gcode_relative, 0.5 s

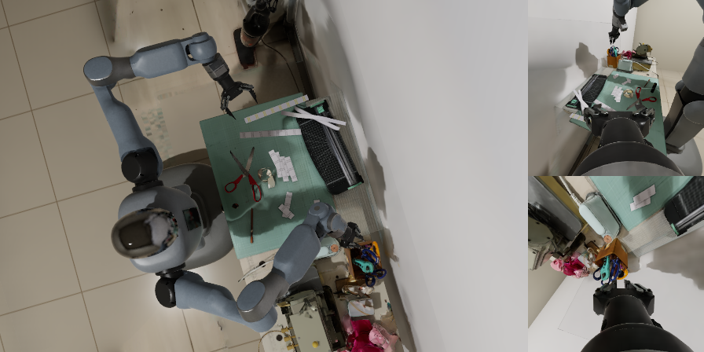R 650 -259 252, 45 -51 -74, 64 75 -13, 21. L 382 326 194, 28 -77 -58, -94 -35 0, 100. Camera 394 23 1987, -1 3 -100, 96 -28 -2

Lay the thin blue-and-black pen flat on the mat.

T1 G91 G1 X12.8 Y-16.5 Z-41.5 A-6.6 B-3.2 C6.4 S22.0
T2 G91 G1 X0.0 Y0.0 Z0.0 A0.0 B0.0 C0.0 S100.9
